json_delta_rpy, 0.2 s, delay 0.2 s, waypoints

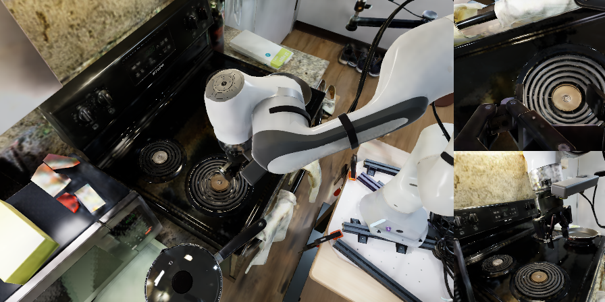R 445 230 230, -11 -14 -98, 26 95 -16, 69. Camera 312 557 882, 27 -46 -85, -86 -51 0

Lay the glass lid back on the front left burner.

{"arm": {"position": {"x": -4.2, "y": 125.2, "z": 0.0}, "rotation": {"roll": 6.5, "pitch": 4.1, "yaw": -18.0}, "grip": 0.89}}
